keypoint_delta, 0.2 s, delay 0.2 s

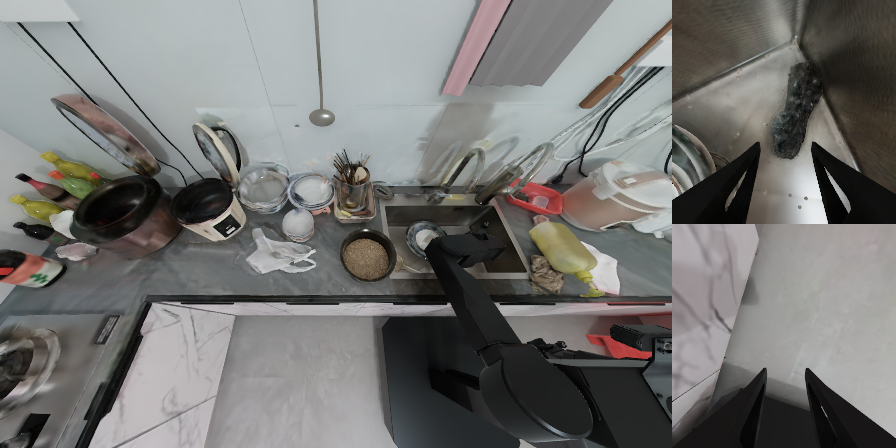R 1099 1275 -75, 31 94 12, 34 0 -94, 43. L 660 881 386, 17 92 36, 90 0 -43, 59. Base. Camera 756, -1 87 50, 100 1 0

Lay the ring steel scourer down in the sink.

R500500500499500504502500496 L501489494501501498493500501 B500500500
